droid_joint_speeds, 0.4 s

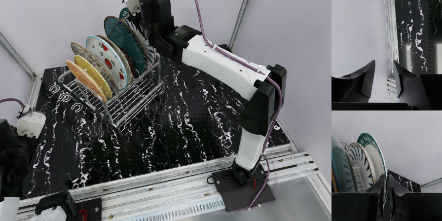R joints 38 104 106 -9 28 -25, 479 -52 386, 98 15 -11, 18 -87 47, 5. L joints 7 31 40 -43 -20 40, 186 412 200, 72 43 -54, -7 -74 -67, 36. Camera -120 2 716, 56 -11 -82, -20 -98 0

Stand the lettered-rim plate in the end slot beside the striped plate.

[0.05, -0.02, -0.13, 0.13, 0.06, -0.08, 1.00, 0.00, 0.00, 0.00, 0.00, 0.00, 0.00, 0.59]
